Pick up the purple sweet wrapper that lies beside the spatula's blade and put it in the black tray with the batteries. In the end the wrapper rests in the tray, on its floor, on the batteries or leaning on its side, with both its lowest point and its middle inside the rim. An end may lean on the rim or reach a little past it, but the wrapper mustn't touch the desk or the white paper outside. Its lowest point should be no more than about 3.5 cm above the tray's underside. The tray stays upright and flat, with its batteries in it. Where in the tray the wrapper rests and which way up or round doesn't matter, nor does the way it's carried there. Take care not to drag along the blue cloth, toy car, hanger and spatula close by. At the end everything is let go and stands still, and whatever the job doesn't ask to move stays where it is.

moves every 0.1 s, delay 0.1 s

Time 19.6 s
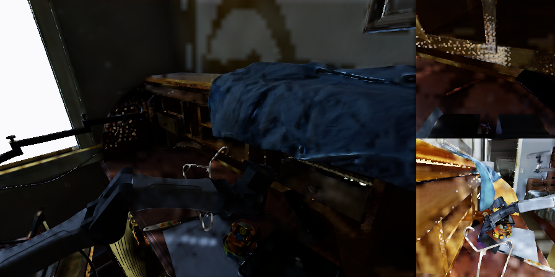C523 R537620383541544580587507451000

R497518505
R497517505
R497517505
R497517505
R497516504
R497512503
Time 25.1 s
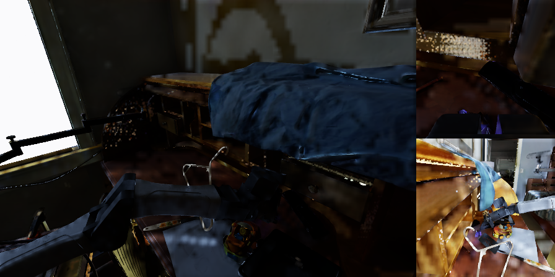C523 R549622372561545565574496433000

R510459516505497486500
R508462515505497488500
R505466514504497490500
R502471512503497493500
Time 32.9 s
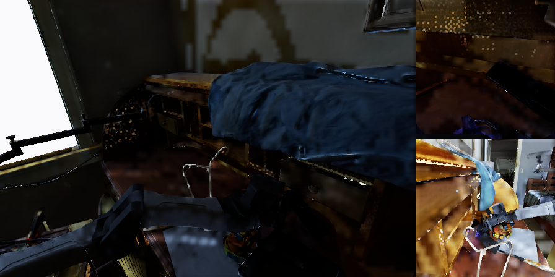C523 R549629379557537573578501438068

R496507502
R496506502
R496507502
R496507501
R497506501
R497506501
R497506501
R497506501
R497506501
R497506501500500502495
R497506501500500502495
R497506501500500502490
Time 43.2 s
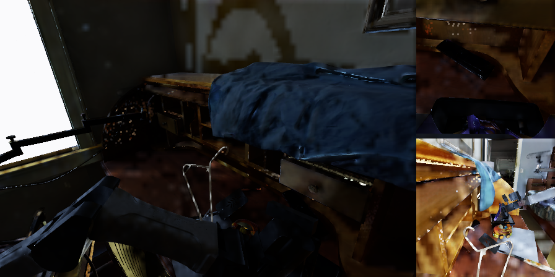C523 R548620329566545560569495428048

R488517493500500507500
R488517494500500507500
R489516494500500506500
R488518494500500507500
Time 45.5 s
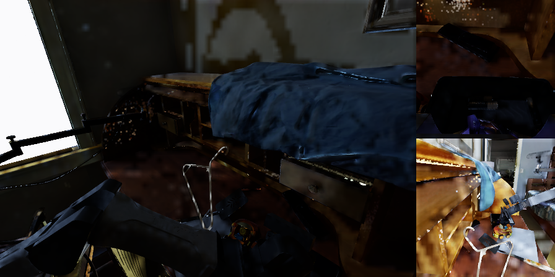C523 R543626327562550561570501428051

R501500501500500499507
hold
hold
hold
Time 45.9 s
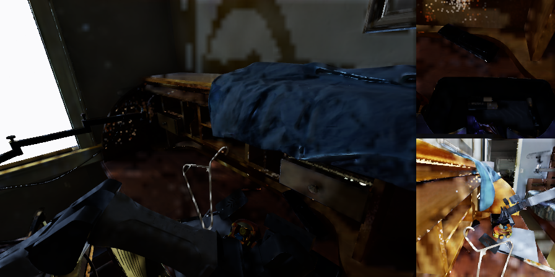C523 R543626327562550561570501428058

hold
R503491498500500498500
R504481497499500496500
R503463494499500493500
R502445491499500491500
R494436487499500492500
R485436484500501495500
R474454482500501501500
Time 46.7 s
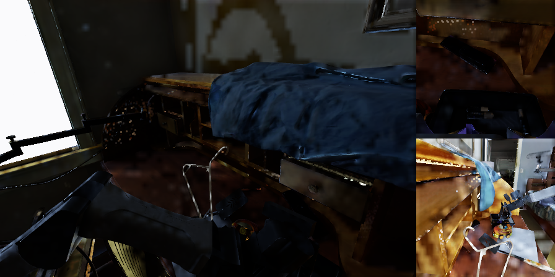C523 R544610326566545561570494429058

R467475482500501506500
R469500487500500510500
R472514491501500512500
R476519494501500511500
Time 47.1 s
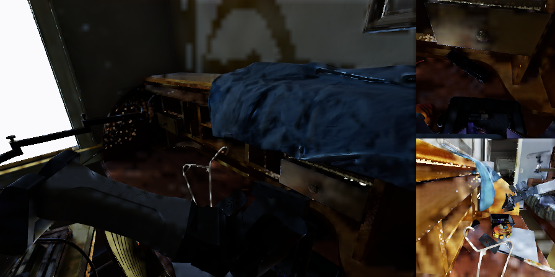C523 R540602322566545560569493428058

R477517495501500510500
R481511495500500508500
R485504494500500506500
R488500494500501504500
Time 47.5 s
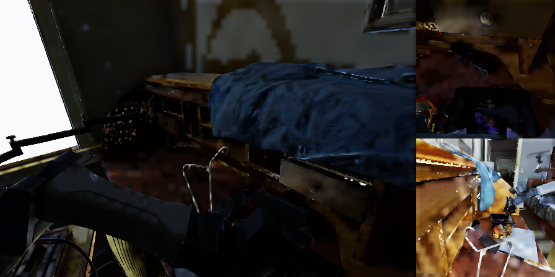C523 R536606322563548561570498429058

R489499494500501503500
R490499494500501503500
R490498494500501503500
R492498495
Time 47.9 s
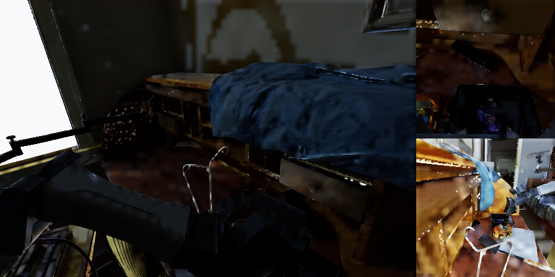C523 R535607321562549560570499428058

R494498497
R497500499
R498503501
R499504502
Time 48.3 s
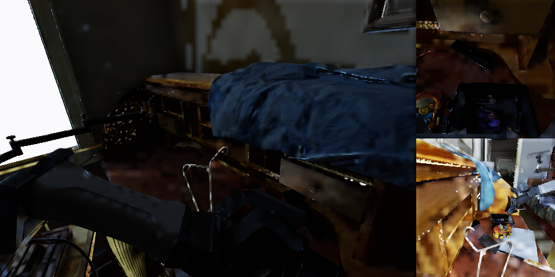C523 R534605320562550560569500428058

R500503501
R500502501
R500502501
R500502501
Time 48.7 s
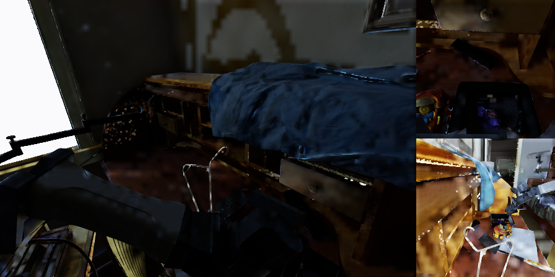C523 R534605320562550560569500428058

R500502501
R500502501
R500502501
R500502501
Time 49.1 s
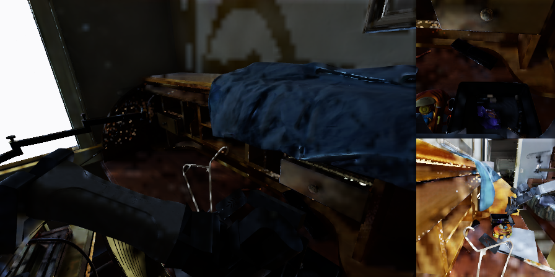C523 R534605320562550560569500428058

hold
hold
hold
hold
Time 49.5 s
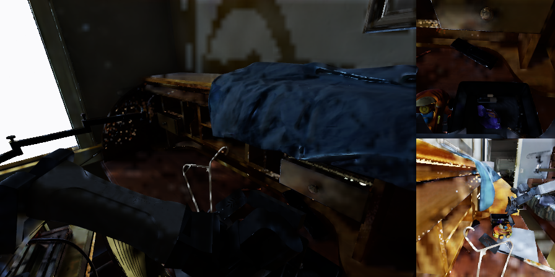C523 R534606320562550560569500428058

done
